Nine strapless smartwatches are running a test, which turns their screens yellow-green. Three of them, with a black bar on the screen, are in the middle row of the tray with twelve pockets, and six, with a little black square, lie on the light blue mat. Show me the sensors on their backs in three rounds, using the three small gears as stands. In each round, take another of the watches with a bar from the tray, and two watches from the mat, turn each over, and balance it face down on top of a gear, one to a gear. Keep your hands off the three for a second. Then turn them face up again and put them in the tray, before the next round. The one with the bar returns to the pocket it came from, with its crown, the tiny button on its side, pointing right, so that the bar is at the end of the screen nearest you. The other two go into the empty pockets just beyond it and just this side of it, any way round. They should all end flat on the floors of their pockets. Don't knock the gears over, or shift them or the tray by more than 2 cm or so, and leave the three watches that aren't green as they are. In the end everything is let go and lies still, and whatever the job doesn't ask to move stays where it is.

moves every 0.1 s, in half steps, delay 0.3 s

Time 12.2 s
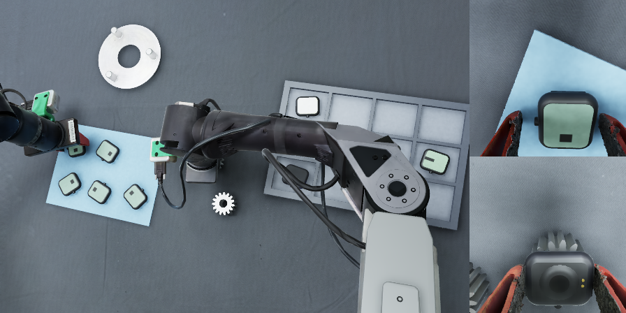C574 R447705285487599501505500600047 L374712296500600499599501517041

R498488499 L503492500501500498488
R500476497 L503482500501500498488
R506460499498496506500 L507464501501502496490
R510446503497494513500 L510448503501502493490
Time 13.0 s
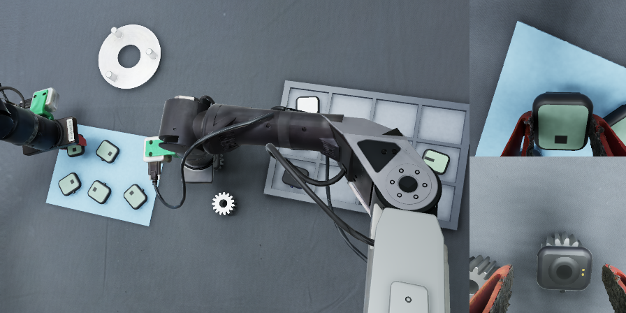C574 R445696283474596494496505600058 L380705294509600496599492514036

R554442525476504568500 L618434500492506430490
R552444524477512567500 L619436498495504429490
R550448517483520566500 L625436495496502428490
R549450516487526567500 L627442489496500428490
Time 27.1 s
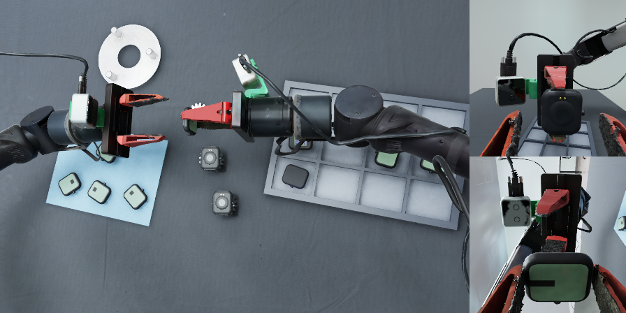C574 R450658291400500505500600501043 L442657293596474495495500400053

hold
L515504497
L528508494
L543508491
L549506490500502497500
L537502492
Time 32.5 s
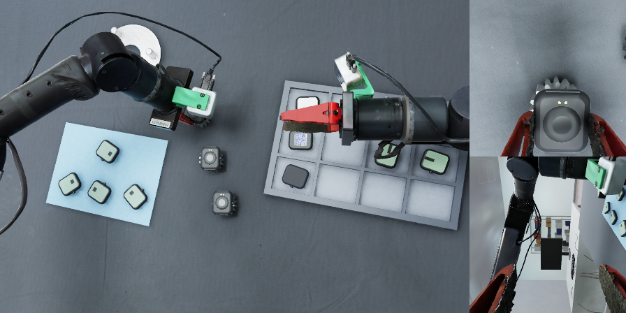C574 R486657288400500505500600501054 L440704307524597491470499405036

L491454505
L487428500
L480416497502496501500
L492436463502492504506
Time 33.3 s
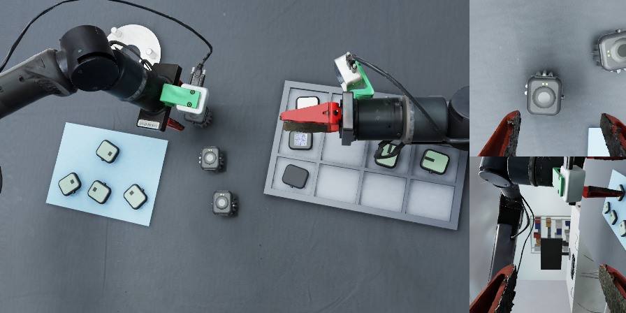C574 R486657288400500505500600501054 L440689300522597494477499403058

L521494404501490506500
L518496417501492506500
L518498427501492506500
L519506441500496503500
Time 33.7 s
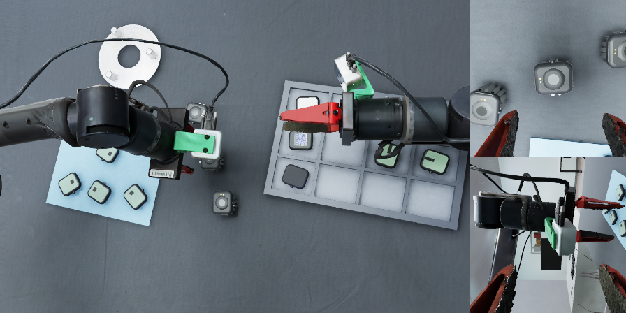C574 R486657288400500505500600501054 L444687280517598497489499401058

L519514451500498500500
L512522466
L510524475499500502500
L507516485
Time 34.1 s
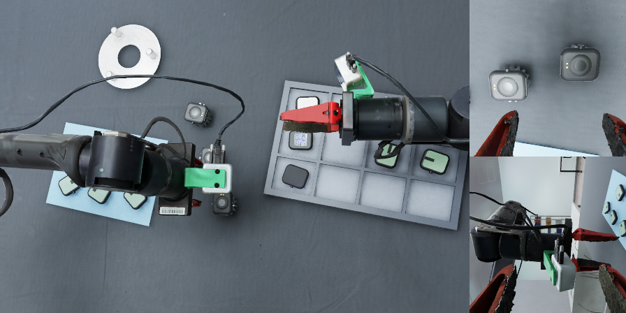C574 R486657288400500505500600501054 L447687270515599499495500400058

L506510489
L503504497
hold
hold
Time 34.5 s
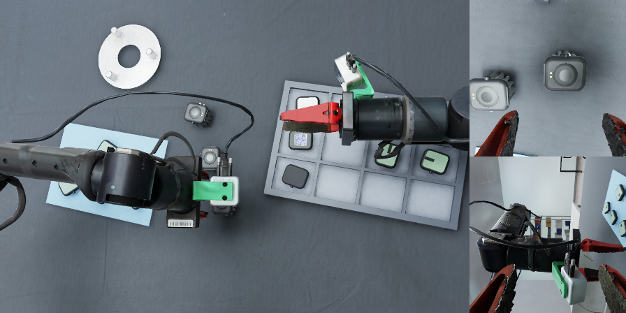C574 R486657288400500505500600501054 L448690267514599499495500400058

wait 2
L507514495
L511526493
L516550490
L519566489
L514564488
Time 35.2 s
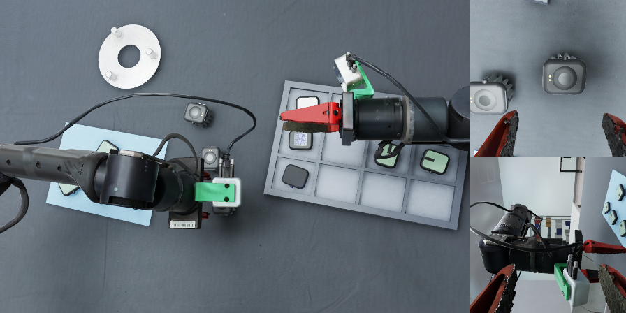C574 R486657288400500505500600501054 L449693266514599499495500400058

L510552488
L505532494
L504516498
L503506500500500500471
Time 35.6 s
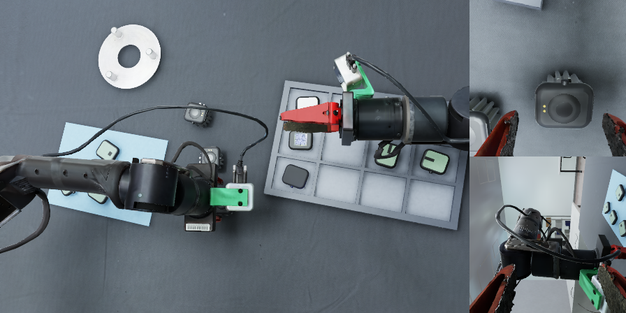C574 R486657288400500505500600501054 L452704265514599499495500400058

L502502501500500500471
L502502501501500498483
L502502501501500498487
L499492502500500500487
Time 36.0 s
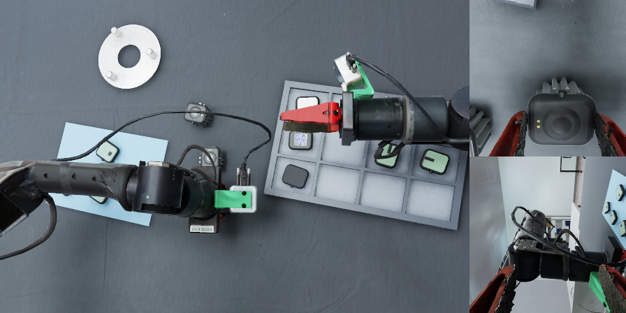C574 R486657288400500505500600501054 L452706265513599499495500400043

L496484502500500500487
L495466503498502496490
L494450508498504490490
L492446527491510473490
L491448537483518458490
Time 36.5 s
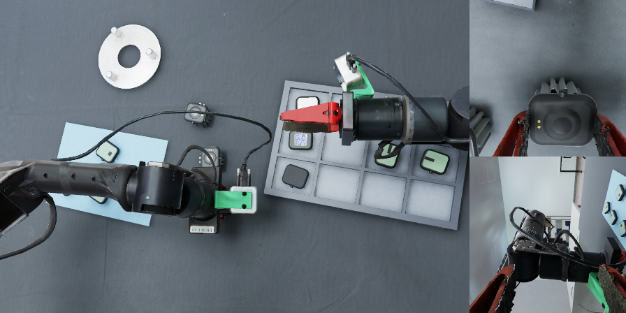C574 R486657288400500505500600501054 L452704263514599497494498400043

L482448552474512446490
L480448563470508438490
R493500499 L479448568470498435490
R484502500 L480452566469490437490
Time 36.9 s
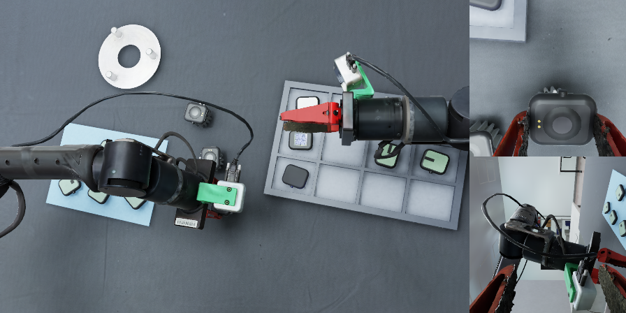C574 R486657288400500505500600501054 L454693265541589480476489403043

R453506501 L484454562476482434490
R426508500 L488458557480474435490
R400506494500494503500 L487460551486470435490
R395506493500494503500 L487460551491466434490
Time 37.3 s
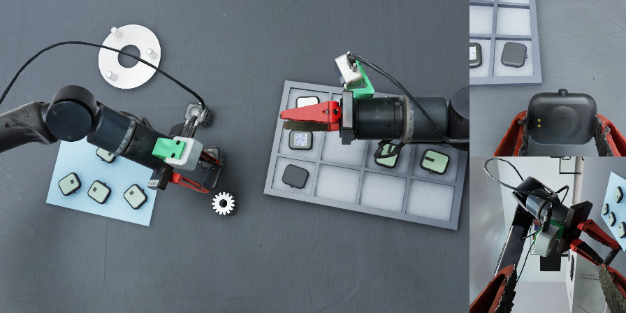C574 R485658289400501508501600500054 L454681277577554465468485406043

R408510493 L486468543496466441490
R422512492 L487474538501468447490
R447512493 L490482528503476461490
R465508495 L494490521501484473490
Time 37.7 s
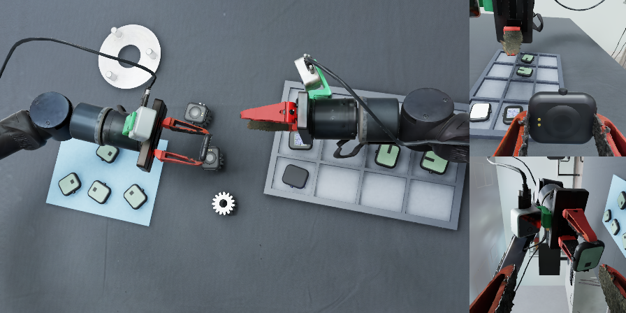C574 R468660290400501506501600500054 L453670286598509481482494402043

R480504497 L497492510501492483490
R487504500 L500496503499496492490
R493502499 L503496500
R494500501
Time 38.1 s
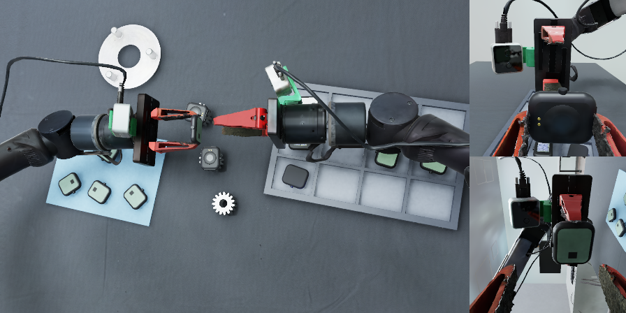C574 R461662289400500505500600500054 L451668291599488495495500400043

R496500499
R496500499
R496500499
R496500499
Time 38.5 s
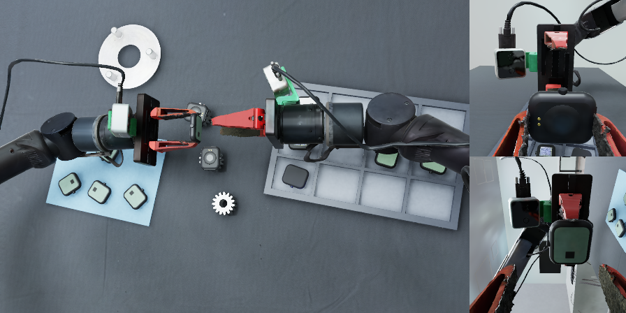C574 R461662289400500505500600500054 L452667291599487496495500400043

hold
hold
hold
hold
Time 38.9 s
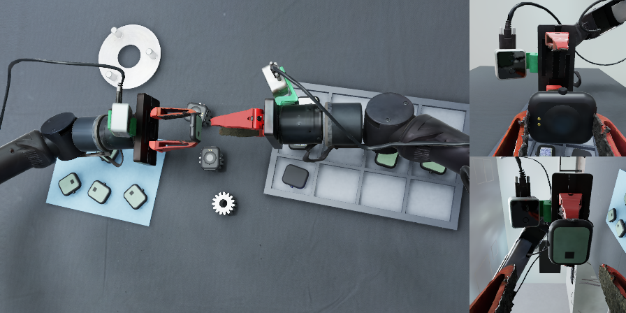C574 R460662289400500505500600500054 L452667291599487496496500400043

R490506502
R480514502
R465516502
R452516502
R455510502
R462502500
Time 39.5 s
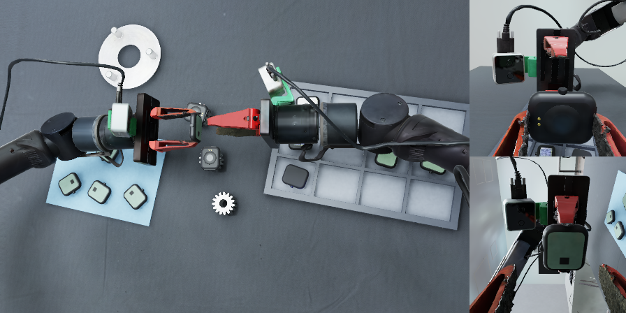C574 R457665290400500505500600500054 L452667291599487496496500400043

R479498501
R490498500
R497498500500500497470
R499500502498500499470
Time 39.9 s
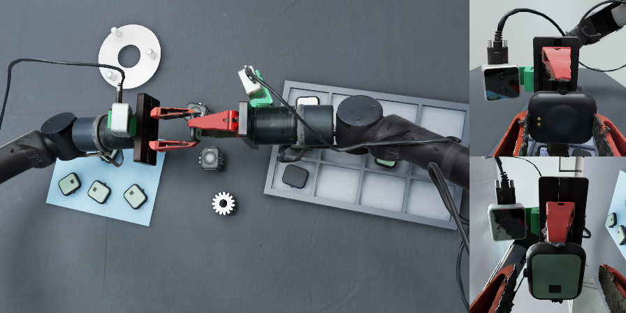C574 R450666290400500505500600500054 L452667291599487496496500400043

R500498500500500500483
R500498500500500500488
R498498499500500500488 L500498500500502500517
R500498500500500500488 L500498500500502500517
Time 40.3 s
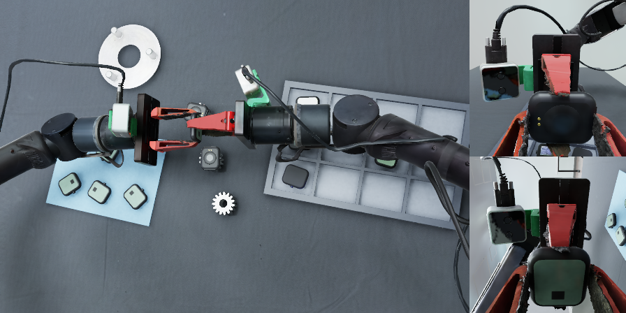C574 R450666290400501505501600500037 L452668291599487496496500400043

R510498500 L490498502500500500512
R520498498 L479502504
R535500495498498496490 L468506502499502507500
R551504494496498489490 L458510505496504515500
